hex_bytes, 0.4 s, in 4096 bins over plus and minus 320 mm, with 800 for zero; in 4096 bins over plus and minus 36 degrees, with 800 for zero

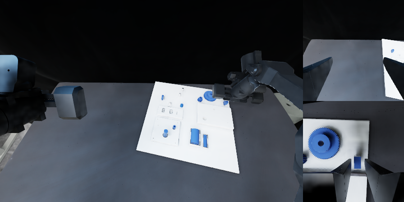R 346 492 356, 5 96 29, 98 1 -18, 22. L -225 243 199, 4 60 80, 100 -1 -4, 86. Camera 537, -2 81 58, 100 2 0

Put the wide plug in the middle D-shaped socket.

7F2804840800800800BEE800800800800800800004
